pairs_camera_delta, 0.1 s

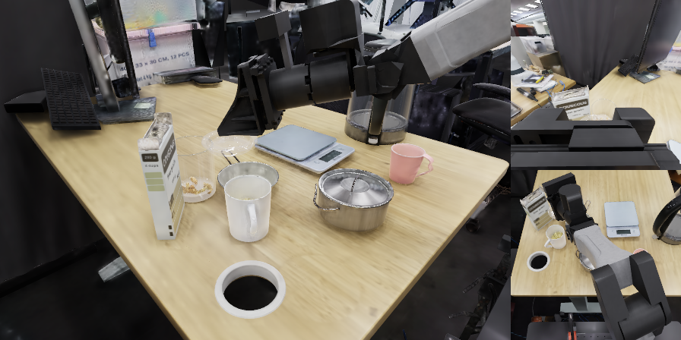R -44 -66 511, -93 10 35, 26 -48 84, 23. Camera 348, -2 -87 -49

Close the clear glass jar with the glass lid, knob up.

position x=-9 y=-6 z=+4 rotation rx=+0.3 ry=-0.7 rz=+0.0 grip=-23
